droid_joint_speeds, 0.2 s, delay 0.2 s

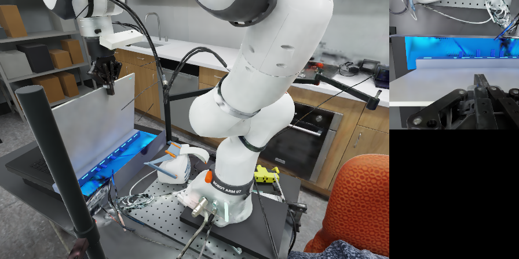R joints 128 -30 46 -133 22 107 -22, 434 10 364, -3 0 -100, -7 100 0, 1. Camera -124 478 634, 40 -75 -53, -88 -47 0

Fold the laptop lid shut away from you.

[-0.17, 0.50, 0.27, 0.28, -0.28, 0.20, 0.25, 1.00]
